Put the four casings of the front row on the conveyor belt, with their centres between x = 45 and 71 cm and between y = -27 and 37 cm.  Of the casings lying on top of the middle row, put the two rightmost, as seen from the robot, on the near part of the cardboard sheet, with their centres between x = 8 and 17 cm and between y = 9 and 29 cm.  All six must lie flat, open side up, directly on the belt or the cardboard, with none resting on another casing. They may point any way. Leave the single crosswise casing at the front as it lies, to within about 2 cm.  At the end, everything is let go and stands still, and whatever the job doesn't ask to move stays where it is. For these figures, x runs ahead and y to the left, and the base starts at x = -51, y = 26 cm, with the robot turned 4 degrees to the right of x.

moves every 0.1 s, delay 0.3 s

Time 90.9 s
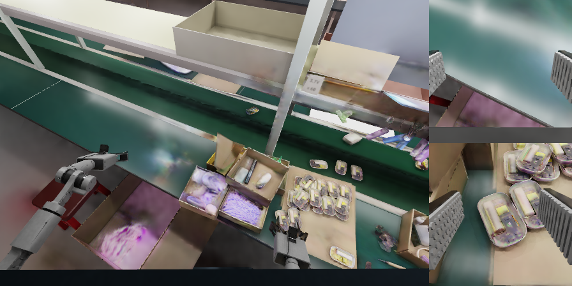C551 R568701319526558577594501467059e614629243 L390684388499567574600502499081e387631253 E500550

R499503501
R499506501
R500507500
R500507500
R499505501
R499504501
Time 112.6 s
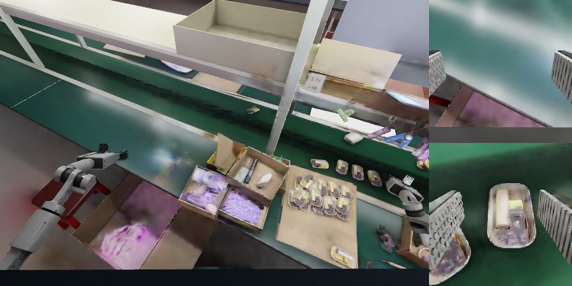C550 R711711370557558559572500431058e660611271 L395685389500567574600501499081e392634254 E500550

R467462489
R481478495
R496494500
R502499501
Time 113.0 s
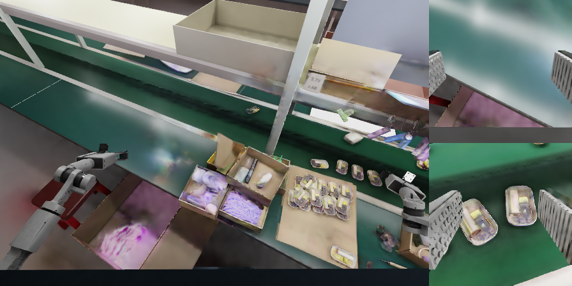C550 R697696364557558559572500430058e670603263 L395685389500567574600501499081e392634254 E500550

R501499501
R501499501
R501499502
R501499501
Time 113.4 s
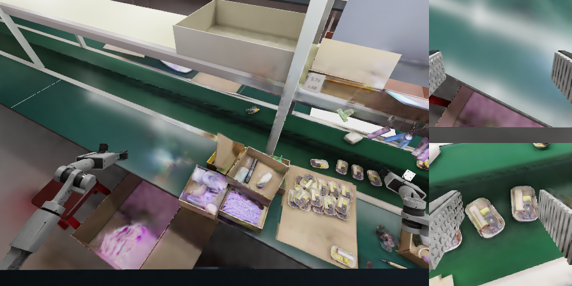C550 R693692363556558559572501431059e672601261 L395685389500567574600501499081e392634254 E500550

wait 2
R487506495499499500500e497504500
R453519481497495499500e489513496
R414528467497490499500e479523492
R391525462499488501500e473528490
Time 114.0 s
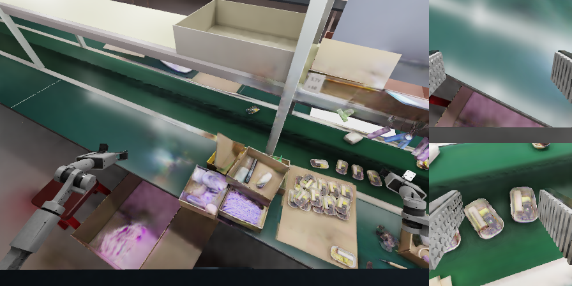C550 R693692363557557559572500431059e671602261 L395685389500567574600501499081e392634254 E500550

R396513467502488502500e474525491
R427504479502492503500e482517495
R470501491501497502500e492507498
R495500499
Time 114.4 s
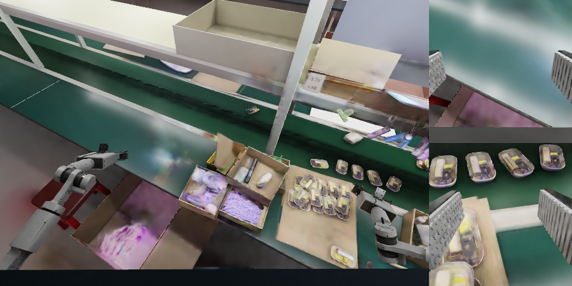C550 R659701349548558565581497442059e664609258 L395685389500567574600501499081e392634254 E500550

hold
hold
hold
R500503500
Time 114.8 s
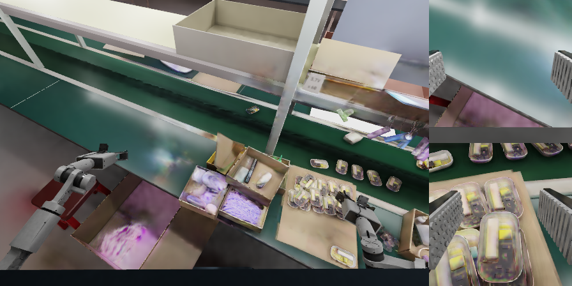C550 R645702345543559569584501446059e660613257 L395685389500567574600501499081e392634254 E500550

R499505500
R500506499
R500505500
R500505500
R499505500
R500503500
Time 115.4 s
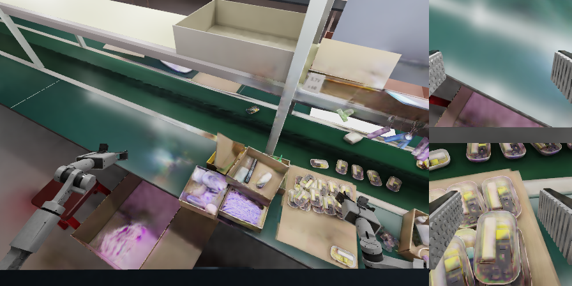C550 R646703345544558568584500446059e659613257 L395685389500567574600501499081e392634254 E500550

R500503500
R500504500
R500505500
R500505500
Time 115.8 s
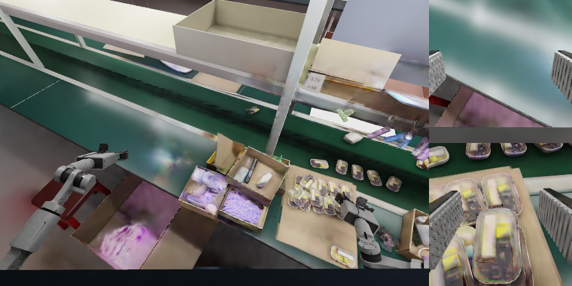C550 R645705345544558569584500446059e659614257 L395685389500567574600501499081e392634254 E500550

R500505500
R500505500
R500504500
R500502500
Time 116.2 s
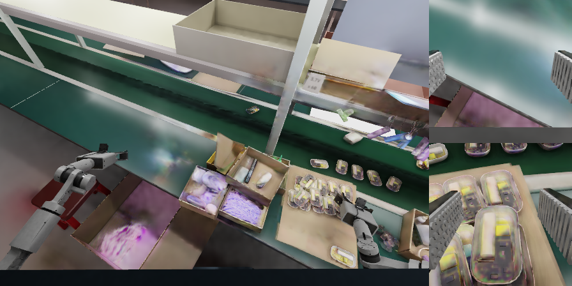C550 R646706345544558569584500446059e658615257 L395685389500567574600501499081e392634254 E500550

hold
hold
hold
R501504505499501499510
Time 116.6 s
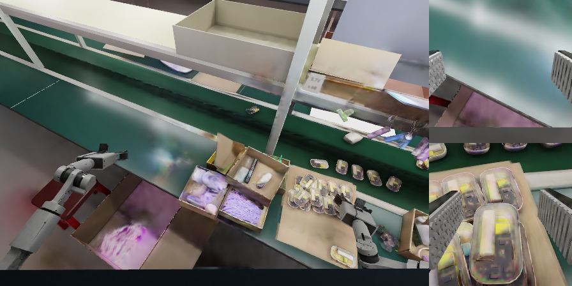C550 R646708345544558569584500446059e657615257 L395685389500567574600501499081e392634254 E500550

R504506510499501499510
R504506512500501500508
R504505509
R503507507
R502510506
R501512503
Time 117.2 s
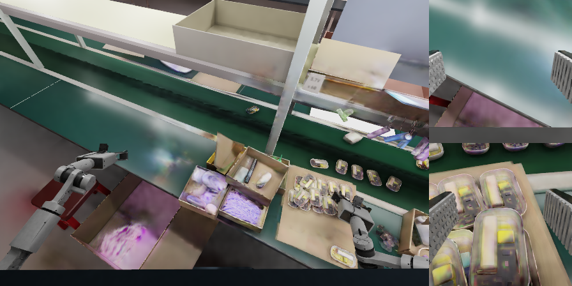C551 R642707348545558568584499445066e651614258 L390682388500567574600501500081e387631253 E500550

R500513501
R500511500
R499510500
R499510500
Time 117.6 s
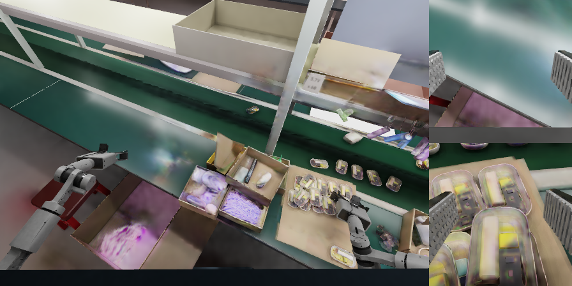C551 R643711349545558567583499445066e648615260 L390682388500567574600501500081e387631253 E500550

R500506500500501500471
R500501500500501500471
R500500500500500500477
R500500500500500500490
